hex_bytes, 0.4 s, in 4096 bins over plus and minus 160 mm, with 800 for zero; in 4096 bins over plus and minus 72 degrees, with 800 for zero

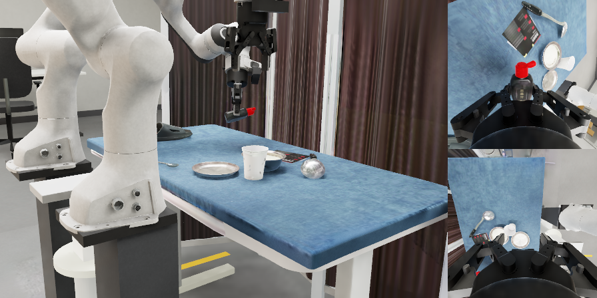R 67 67 1122, 0 100 -1, -81 -1 -59, 85. L 45 246 1536, -2 88 -47, 1 -47 -88, 46. Camera 377, 0 24 97, 100 -1 0

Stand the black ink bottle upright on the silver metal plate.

77E7F98358018017610F1710B769916D3918ACDEC9
